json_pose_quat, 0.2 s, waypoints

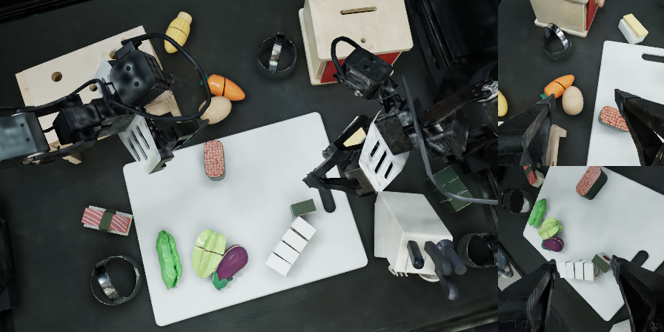R -33 -123 171, 10 67 -74, 51 -67 -54, 54. L 108 24 155, 18 -77 -61, -97 -24 0, 63. Camera -115 -7 725, 19 -4 -98, -28 -96 -1
{"right": {"position": [-0.033, -0.123, 0.171], "rotation": [0.334, -0.904, -0.228, -0.138], "gripper": 0.054}, "left": {"position": [0.108, 0.024, 0.155], "rotation": [0.276, 0.705, -0.553, 0.348], "gripper": 0.063}}

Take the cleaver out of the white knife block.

{"right": {"position": [-0.066, -0.139, 0.203], "rotation": [0.325, -0.938, -0.107, -0.059], "gripper": 0.045}, "left": {"position": [0.164, 0.012, 0.156], "rotation": [0.210, 0.787, -0.504, 0.288], "gripper": 0.062}}
